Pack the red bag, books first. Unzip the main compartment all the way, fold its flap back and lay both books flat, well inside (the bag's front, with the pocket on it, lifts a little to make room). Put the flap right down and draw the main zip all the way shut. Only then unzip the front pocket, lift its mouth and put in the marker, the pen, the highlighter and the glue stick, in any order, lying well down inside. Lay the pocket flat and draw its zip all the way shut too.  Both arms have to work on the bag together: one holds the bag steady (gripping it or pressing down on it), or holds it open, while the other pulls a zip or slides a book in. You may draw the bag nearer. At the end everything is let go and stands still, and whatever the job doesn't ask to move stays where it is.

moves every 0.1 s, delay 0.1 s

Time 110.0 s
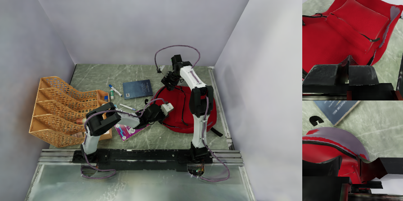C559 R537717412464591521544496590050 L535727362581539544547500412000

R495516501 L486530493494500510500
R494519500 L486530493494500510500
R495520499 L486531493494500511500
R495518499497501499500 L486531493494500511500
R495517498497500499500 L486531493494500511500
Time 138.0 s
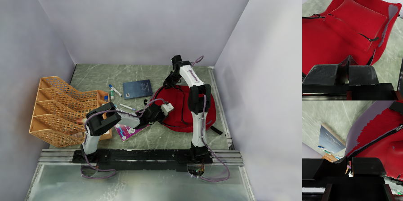C559 R527718411467593515576536445010 L535727362581539544547501412000

R496496496490504513492 L486530492494500510500
R496496495489505515492 L486530492493500510500
R495496495489505516492 L486530492493500510500
R495495495488505517492 L486530492493500510500
R495495495488505517492 L487530492493500510500
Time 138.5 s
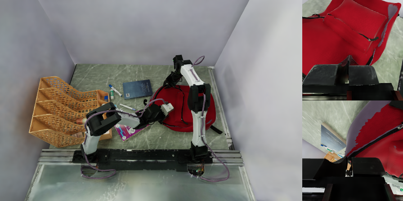C559 R527718411458590510570538440009 L535727362581539544548501412000

R495495495488505517492 L487529492493500510500
R495496495490504514492 L487529492493500510500
R495496495492503511492 L487529492494500510500
R496497495494502509492 L487529492494500510500
R497497496495502508492 L487529492494500510500
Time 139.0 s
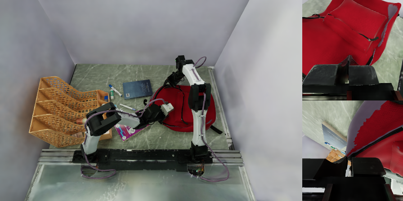C559 R527717411452588506565540436009 L535727362581539544548501412000

R498497496495502507492 L487529492494500510500
R498497496495502507492 L487529492494500510500
R497497495495501507492 L487529492493500510500
R496497495496501506492 L487529492493500510500
R497498495497500504492 L487529492494500510500
